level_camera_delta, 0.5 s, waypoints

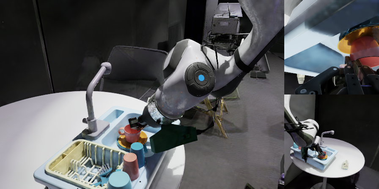R -6 404 609, -36 71 60, -89 -7 -45, 5. Camera 497, 0 43 90, 100 0 0

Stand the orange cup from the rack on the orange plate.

R503502497498502501516
